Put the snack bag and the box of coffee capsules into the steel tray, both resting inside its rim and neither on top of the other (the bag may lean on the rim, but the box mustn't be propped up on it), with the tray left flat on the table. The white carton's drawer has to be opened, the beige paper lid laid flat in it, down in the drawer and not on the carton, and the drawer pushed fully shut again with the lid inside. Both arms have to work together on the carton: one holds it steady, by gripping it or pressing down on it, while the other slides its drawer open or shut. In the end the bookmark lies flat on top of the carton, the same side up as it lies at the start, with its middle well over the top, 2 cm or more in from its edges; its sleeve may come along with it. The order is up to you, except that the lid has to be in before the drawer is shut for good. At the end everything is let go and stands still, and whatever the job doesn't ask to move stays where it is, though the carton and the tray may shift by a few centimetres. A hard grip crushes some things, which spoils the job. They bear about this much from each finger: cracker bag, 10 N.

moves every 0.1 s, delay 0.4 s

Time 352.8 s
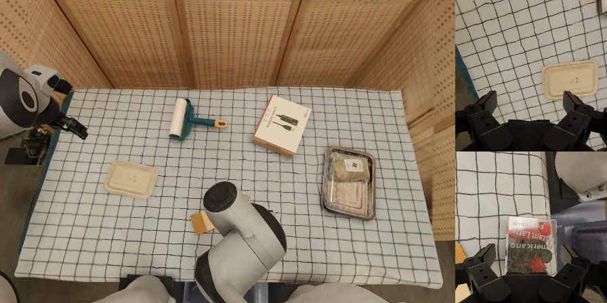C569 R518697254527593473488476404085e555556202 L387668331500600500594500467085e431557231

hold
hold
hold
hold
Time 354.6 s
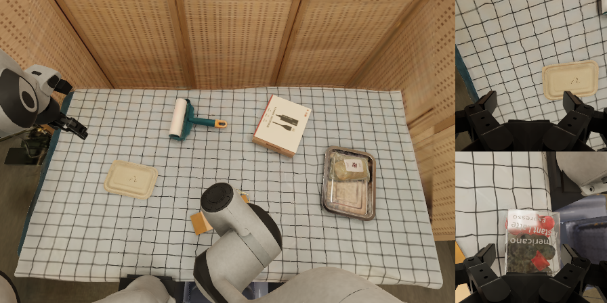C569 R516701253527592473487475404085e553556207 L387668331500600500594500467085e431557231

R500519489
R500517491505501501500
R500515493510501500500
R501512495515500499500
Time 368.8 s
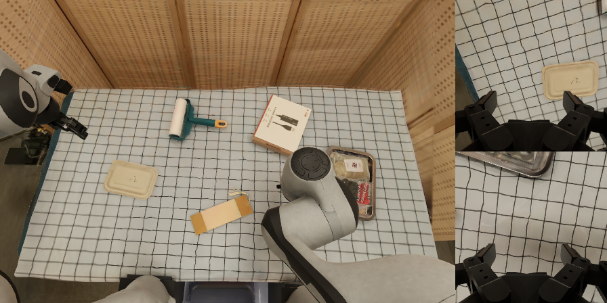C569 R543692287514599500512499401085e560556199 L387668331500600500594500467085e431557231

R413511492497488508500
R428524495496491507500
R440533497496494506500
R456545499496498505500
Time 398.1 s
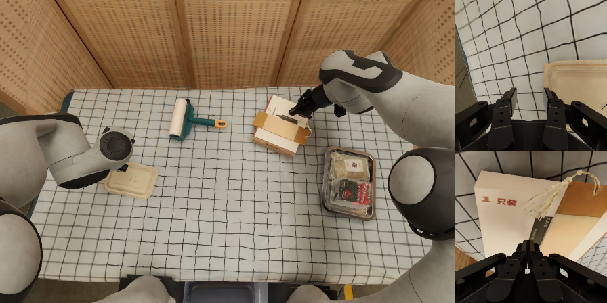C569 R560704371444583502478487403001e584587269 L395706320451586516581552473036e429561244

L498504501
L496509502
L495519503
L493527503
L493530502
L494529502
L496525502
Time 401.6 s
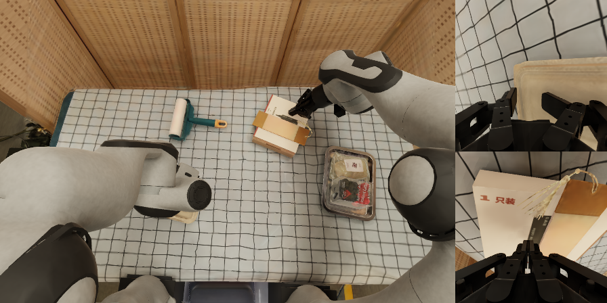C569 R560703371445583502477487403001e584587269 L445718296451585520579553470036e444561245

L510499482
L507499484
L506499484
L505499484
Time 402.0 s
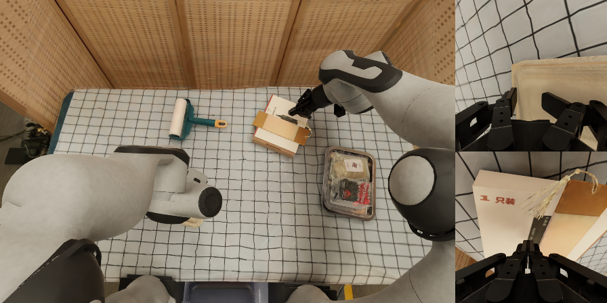C569 R560703371445583502477487403001e584587269 L450718293451585520579553470036e446561244

L506499484499500500500
L507499484
L505499485
L503499486
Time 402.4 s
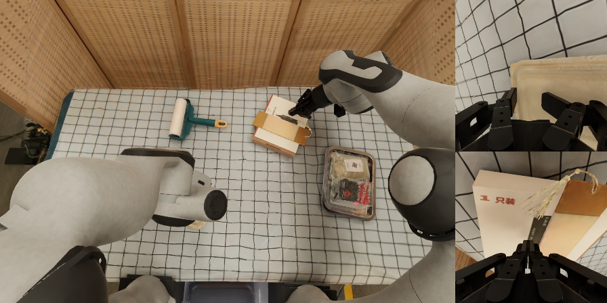C569 R560703371445583502477487403001e584587269 L453718292451585520579553470036e447561243

L500499487
L499499488
L498499488
L498499488
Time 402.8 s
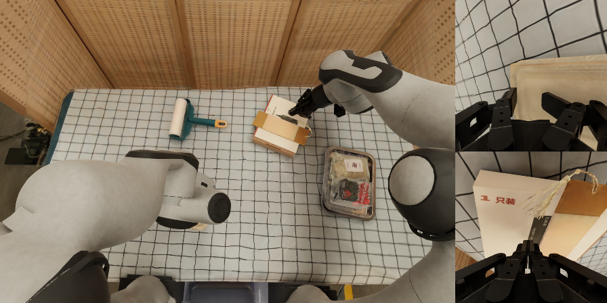C569 R560703371445583502477487403001e584587269 L455718291451585520579553469036e448561243

L498499489
L498499490
L498499492
L499499495
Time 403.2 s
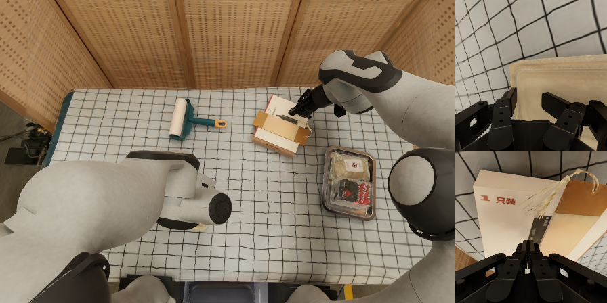C569 R560703371445583502477487403001e584587269 L455718290451585520579553469036e448561242

hold
hold
L501500502
L501500502
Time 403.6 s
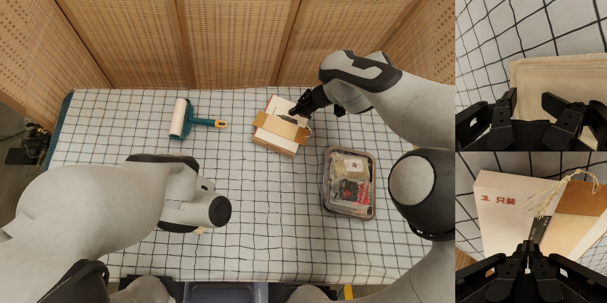C569 R560703371445583502477487403001e584587269 L454718288450585519579553470036e448560241

L501500502
L501500502
L501500502
L501500502
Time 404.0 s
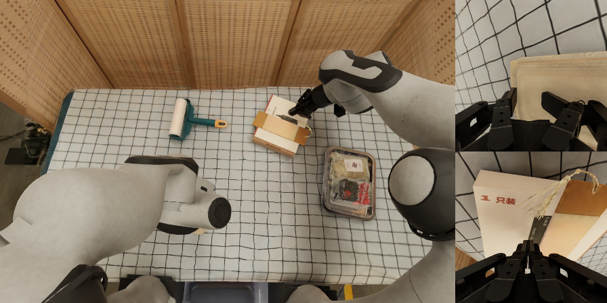C569 R560703371445583502477487403001e584587269 L454718287451585519579553470036e448560240

L501500502
L506500501
L510501500
L521501497
L532501495499502500500
L540501494
L543501494500503501500
L543502494500503502500
L541503494500502503500
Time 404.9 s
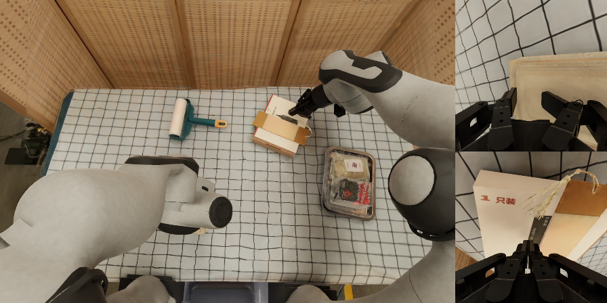C569 R560703371445583502477487403001e584587269 L458717286452586518580551470036e449560240

L541505493499501503500
L541506493499501503500
L541507492499500503500
L542508491499500503500
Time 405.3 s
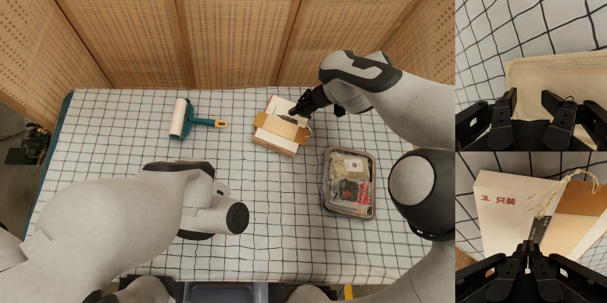C569 R560703371445583502477487403001e584587269 L470716284454586520580550468036e452560239

L542508491
L542508491500500503500
L531508493
L526507494
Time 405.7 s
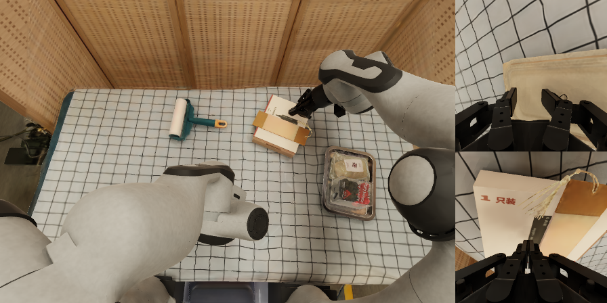C569 R560703371445583502477487403001e584587269 L481716282454586521579550466036e456561240

L522505494500498502500
L515495496500497502500
L511484497500497503500
L506480498500498503500
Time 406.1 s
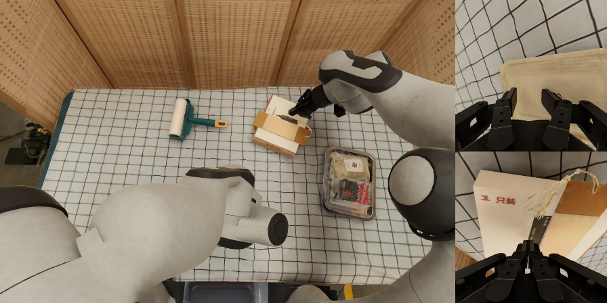C569 R560703371445583502477487403001e584587269 L491716280455586522578550464036e459563242

L502477500501500503500
L498481502502501503500
L496486503502501504500
L494491501501501504500
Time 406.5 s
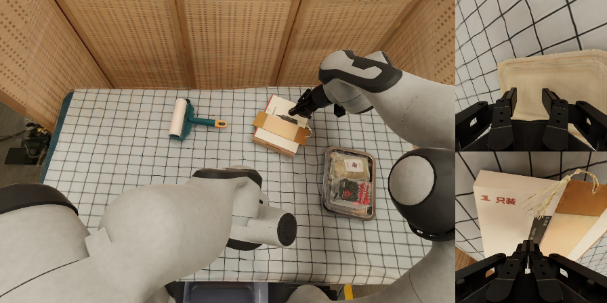C569 R560703371445583502477487403001e584587269 L495714278455587519580549465036e459563241

L493494499501500504500
L493496499501500504500
L493496499501500504500
L495496499501500503500
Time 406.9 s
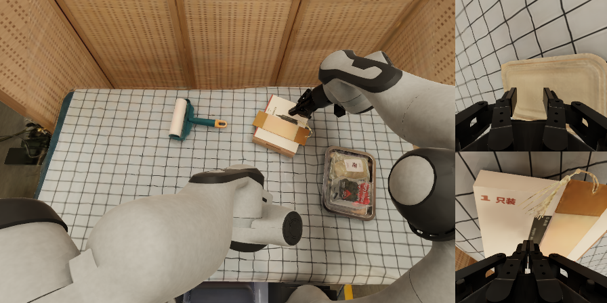C569 R560703371445583502477487403001e584587269 L496710279455587520580549465036e459561238

L497497500
L499498500
hold
hold
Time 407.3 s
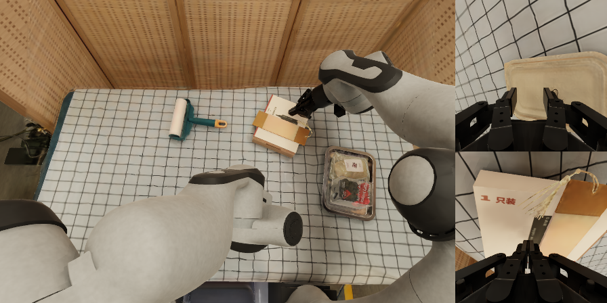C569 R560703371445583502477487403001e584587269 L495710279453586521579551465036e459561237

hold
hold
R500502502 L500495500
R500503504 L500490500
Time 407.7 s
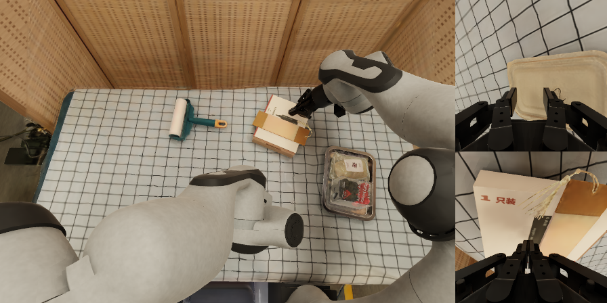C569 R560703371445583502477487403001e584587269 L495709279452585521578552465036e458561236

R500505504 L503479504
R500507503 L505471508
R500508503 L508472512500504500464
R500508504 L510477515499506499464
R500508504 L514484520497513498468
R500507504 L518490523495519497477
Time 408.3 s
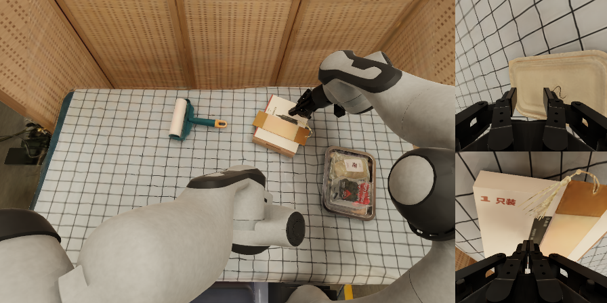C569 R560704371445583502477487403001e584587269 L495706279452586520579552466036e457560233

R500507504 L527495533492527495486
R501506504 L535498543491533493495
R501505504 L543501555490539492500
R501505504 L548503563488543492500
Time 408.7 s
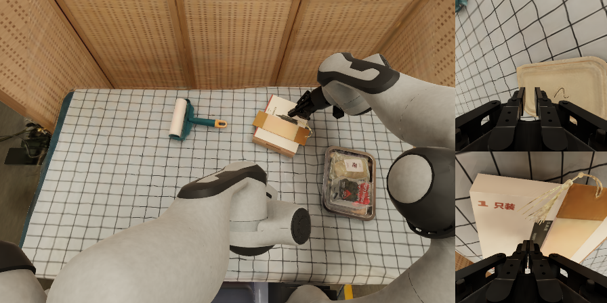C569 R560706371445583502477487404001e584588270 L498699283455586523575551458005e455558228

R501505504 L552507566487545491500
R501505504 L555511567486546491499
R501505504 L556513568486546491499
R501505504 L557515568486546491499
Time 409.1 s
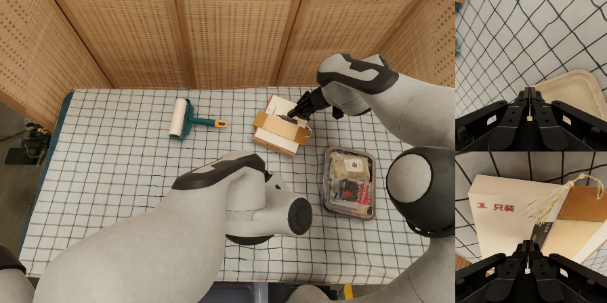C569 R560706371445583502477487404001e584588270 L507696294469590529558542430002e455559231

R501505504 L558515566486546491499
R501505504 L559515565486546490499
R501505504 L555516558487542490499
R501505504 L550516551488539490499
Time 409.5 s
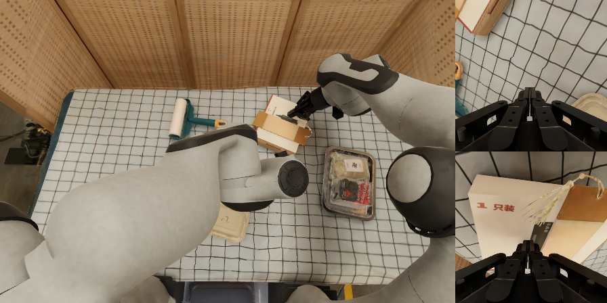C569 R560706371445583502477487404001e584588270 L521695312489595528522529407002e455562242

R501505504 L540517540489532491499
R501505504 L532517531490527493499
R501505504 L527518527493518495499
R501505504 L525519526495511496499
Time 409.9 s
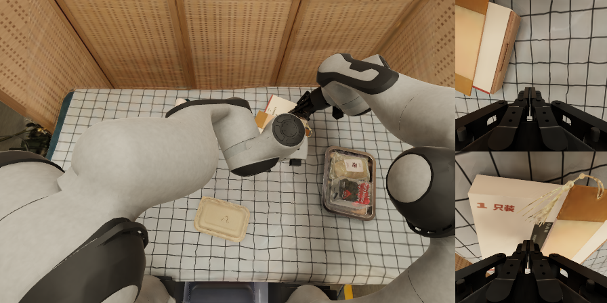C569 R560706371445583502477487404001e584588270 L533696327504598517482518403002e454570258

R501505504 L520522521497506497499
R501505504 L516524517497504498499
R501505504 L511521513498502499499
R501505504 L507517511
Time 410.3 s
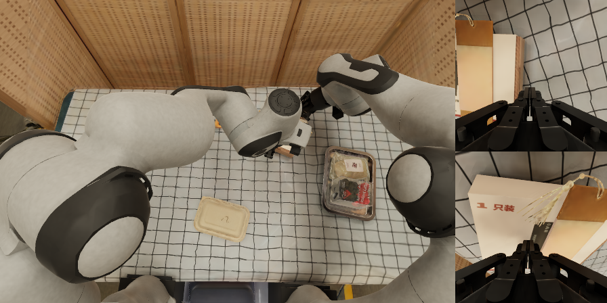C569 R560706371445583502477487404001e584588270 L540699334512599509462513408002e452577269

R501505504 L504512511
R501505504 L502510511
R501505504 L501509511
R501505504 L501509510
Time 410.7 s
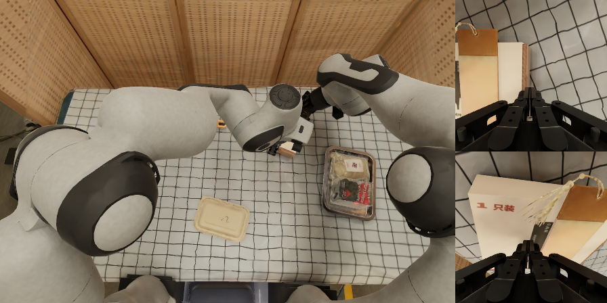C569 R560706371445583502477487404001e584588270 L544703336514599506461511409002e453581273

R501505504 L501509509
R501505504 L502507506
R501505504 L502504503
R501505504 L501501501
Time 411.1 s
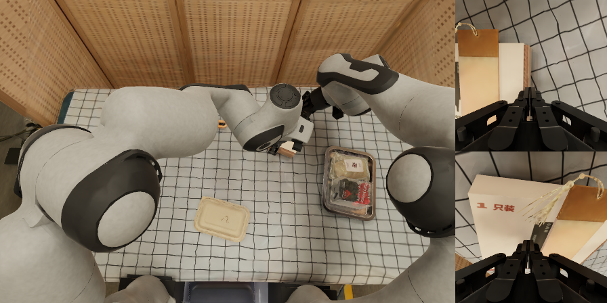C569 R560706371445583502477487404001e584588270 L544703337514599506461511409002e453583274

R501505504
R501505504 L499497500
R501505504 L499497499
R501505504 L499498499
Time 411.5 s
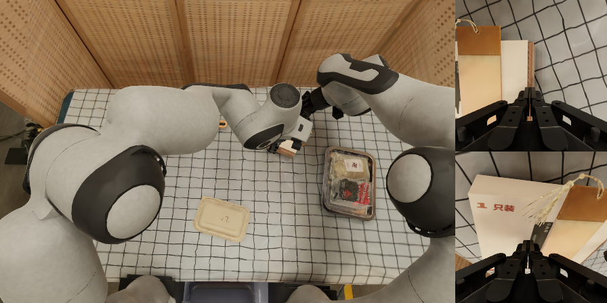C569 R560706371445583502477487404001e584588270 L544706339514599506460511409002e454585275

R501505504 L499498498
R501505504 L499498498
R501505504 L498498499
R501505504 L498498499
R501505504 L498498499
R501505504 L498498499
R501505504 L498498499
R501505504 L498499498
R501505504 L499500498
R501505504 L499501498
R501505504 L499501498
R501505504 L499501498
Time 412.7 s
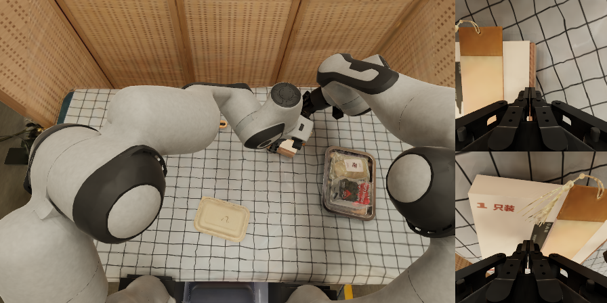C569 R560706371445583502477487404001e584588270 L544705339514599507460512409002e454585275

R501505504
R501505504
R501505504
R501505504
R501505504
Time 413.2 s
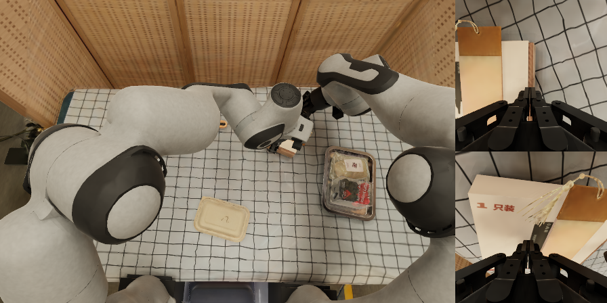C569 R560706371445583502477487404001e584588270 L544705338514599506460511409002e454585275

R501505504 L501502499
R501505504 L501505498
R501505504 L502507497
R501505504 L503508497500498499499
R501505504 L504509499
R501505504 L505509500
R501505504 L506509501
